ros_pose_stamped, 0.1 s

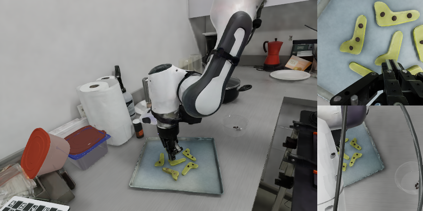R 541 248 36, -1 0 -100, -93 38 1, 6. Camera 251 594 488, 60 -66 -45, -77 -62 -13
pose: {position: {x: 0.5410, y: 0.2477, z: 0.0355}, orientation: {x: 0.559, y: -0.829, z: 0.000, w: 0.004}}
gripper: {position: 0.0058}

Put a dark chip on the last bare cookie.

pose: {position: {x: 0.5472, y: 0.2526, z: 0.0242}, orientation: {x: 0.558, y: -0.830, z: -0.003, w: 0.001}}
gripper: {position: 0.0000}
